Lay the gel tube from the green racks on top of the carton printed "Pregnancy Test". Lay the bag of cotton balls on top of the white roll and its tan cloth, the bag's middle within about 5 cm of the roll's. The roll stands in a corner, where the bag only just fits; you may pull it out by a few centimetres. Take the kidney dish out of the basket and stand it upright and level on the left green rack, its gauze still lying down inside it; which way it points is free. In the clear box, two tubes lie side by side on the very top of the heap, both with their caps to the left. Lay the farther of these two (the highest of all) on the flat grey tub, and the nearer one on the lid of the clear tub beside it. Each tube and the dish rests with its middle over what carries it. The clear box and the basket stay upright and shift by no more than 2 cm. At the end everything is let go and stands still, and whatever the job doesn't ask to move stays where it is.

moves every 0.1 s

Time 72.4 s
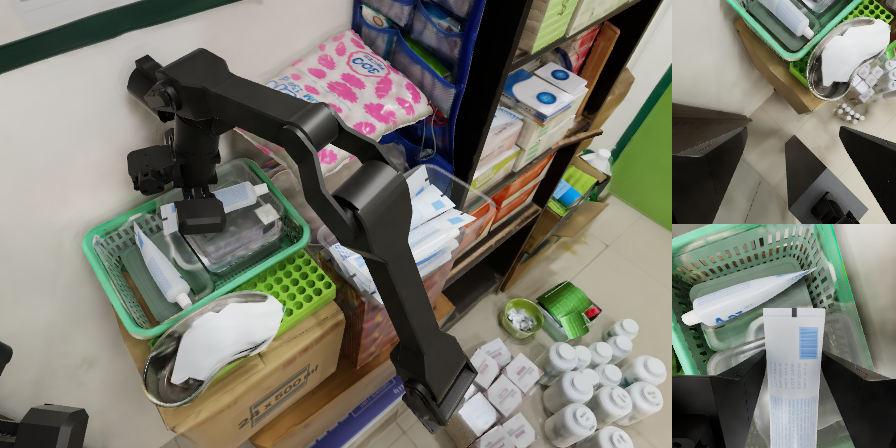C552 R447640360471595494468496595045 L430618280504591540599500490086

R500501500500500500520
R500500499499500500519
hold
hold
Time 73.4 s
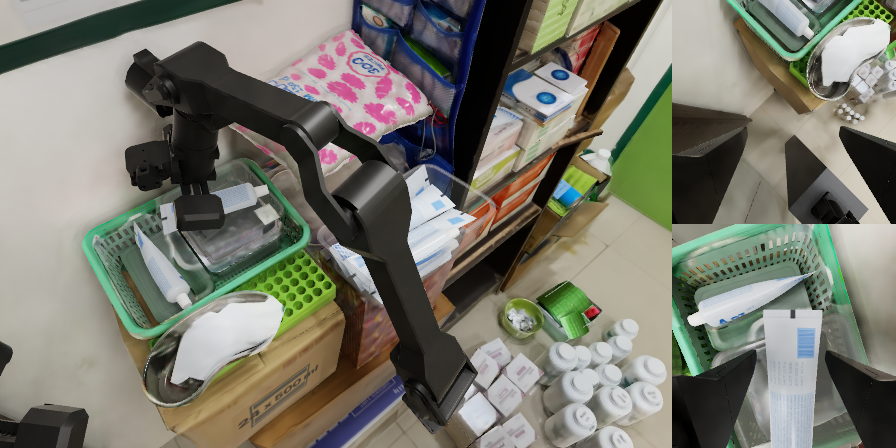C552 R447637360470595494468496595070 L430618280504591540599500490086

R501487497500500500522
R500488495500500500510
R501489493
R501488492
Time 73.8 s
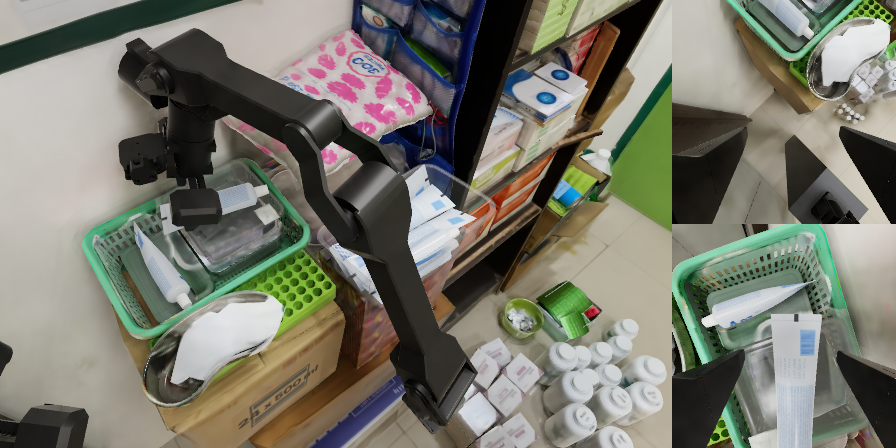C552 R447632358471595494467496594086 L430618280504591540599500490086

R501489492
R501490491
R501490491
R501494495
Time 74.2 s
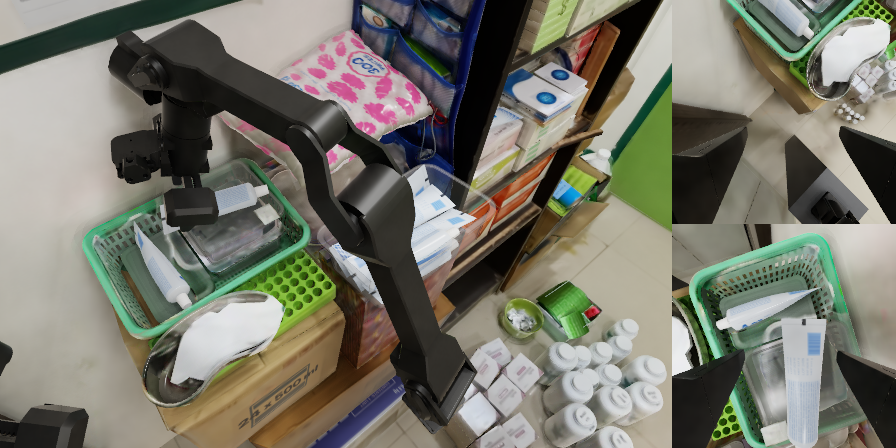C552 R447629355471595494467496594086 L430618280504591540599500490086

R500497498
hold
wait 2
R503497499501501500500
R509490495503504501500
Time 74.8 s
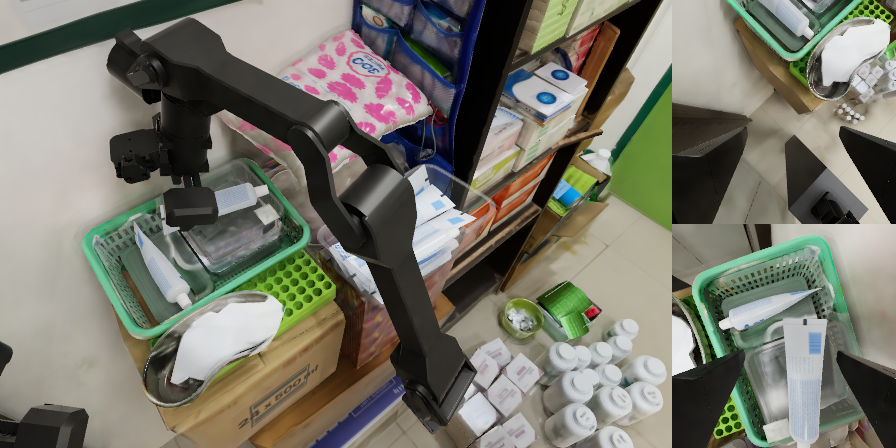C552 R448627355470595495468495595086 L430618280504591540599500490086

R519483490505509502500
R527478486507513503500
R532477484508516504500
R534479484508516506500
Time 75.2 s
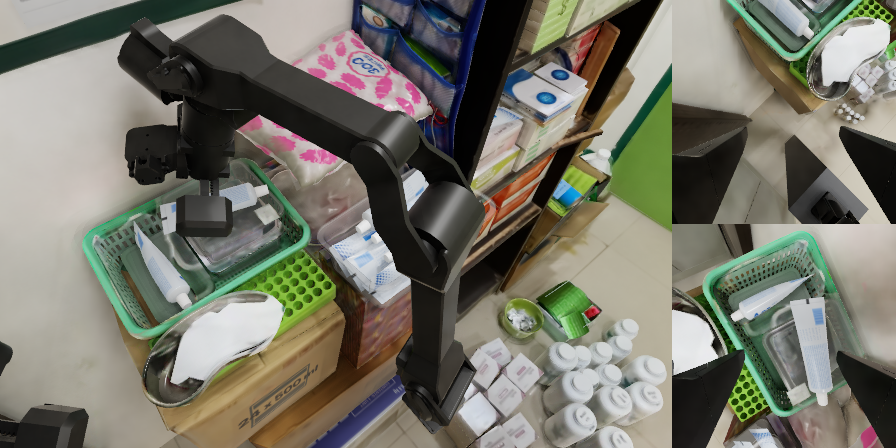C552 R459618349467594511486484598086 L430618280504591540599500490086

R533485486507515506500
R527491488505512505500
R518495493503508503500
R507498497502503502500
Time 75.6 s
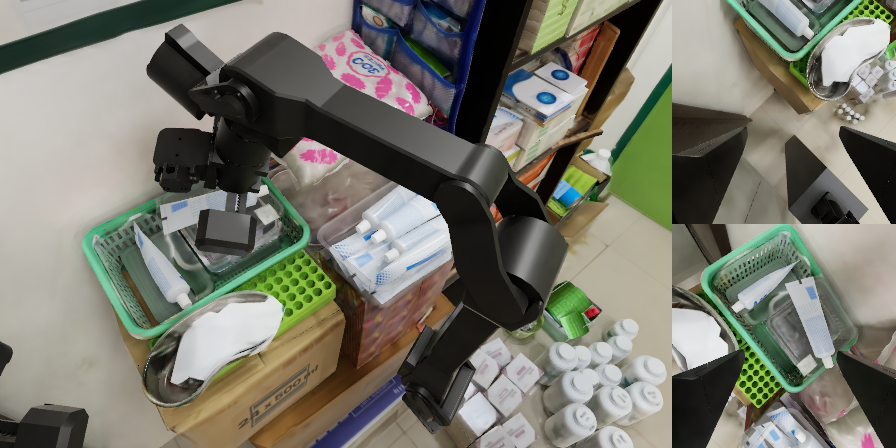C552 R468614345464590523501476597086 L430618280504591540599500490086

R502499499
hold
hold
hold
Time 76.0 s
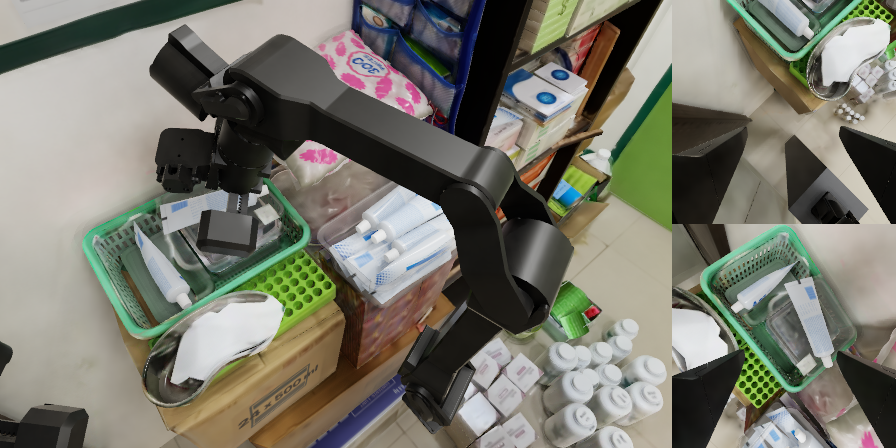C552 R468614345463590523502476597086 L430618280504591540599500490086

hold
hold
hold
hold
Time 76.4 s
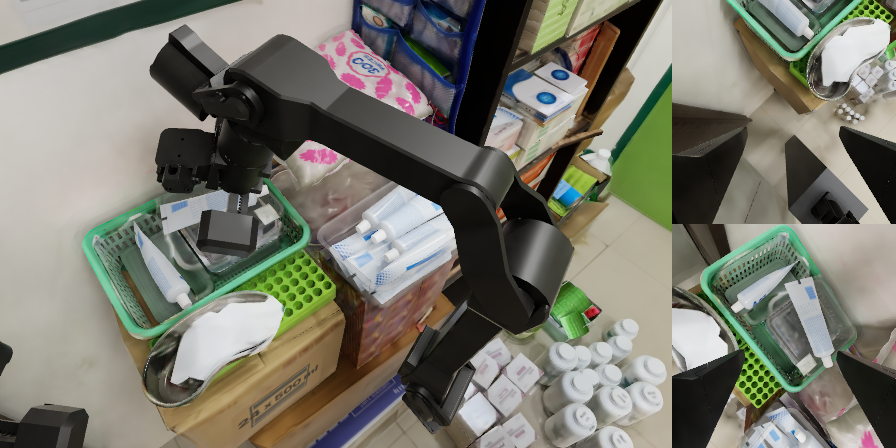C552 R468614345463590523502476597086 L430618280504591540599500490086

hold
hold
hold
hold
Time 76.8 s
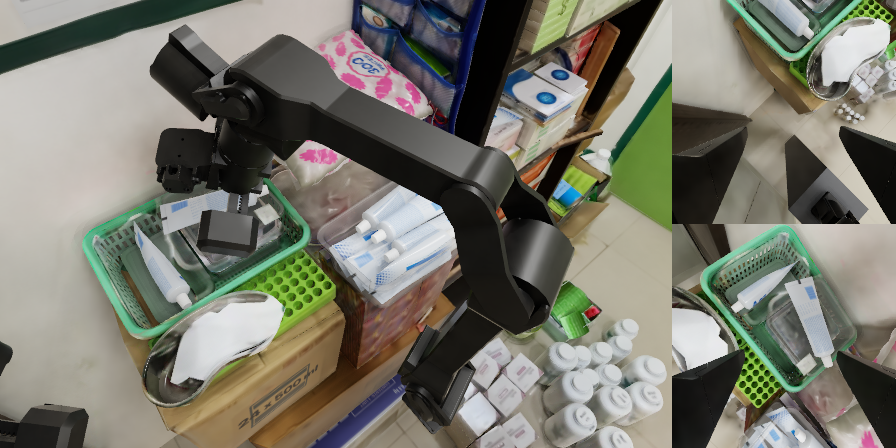C552 R468614345463590523502476597086 L430618280504591540599500490086

hold
hold
hold
hold
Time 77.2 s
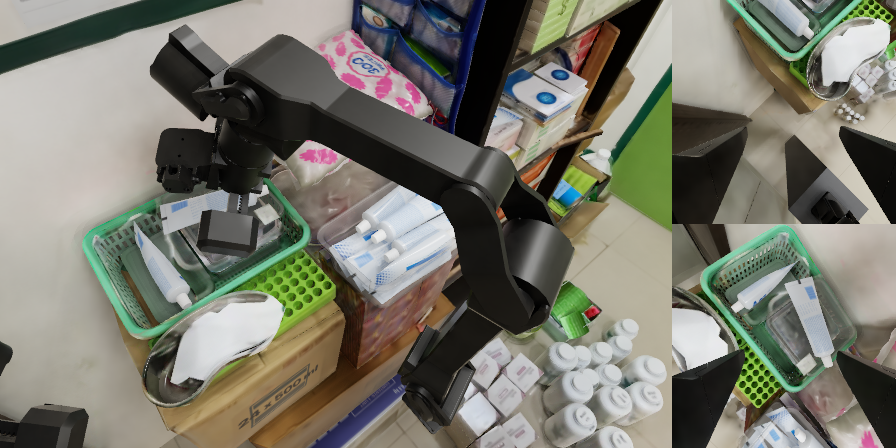C552 R468614345463590523502476597086 L430618280504591540599500490086

done
